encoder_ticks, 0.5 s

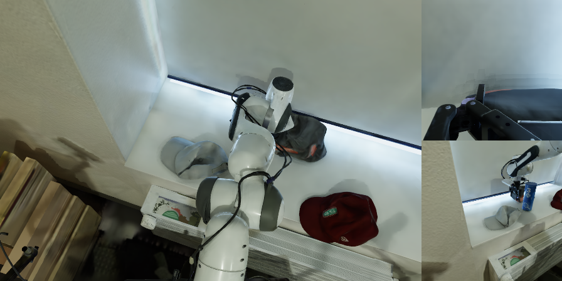R joints -11 62 -11 -64 12 124 89, 725 -242 25, 0 0 -100, 92 -39 0, 88. Camera 49 4 1311, 45 -1 -89, 0 -100 1
1923,2749,1919,1323,2180,3462,3065,88

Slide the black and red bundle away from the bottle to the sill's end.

1826,2789,1897,1389,2203,3437,3060,87
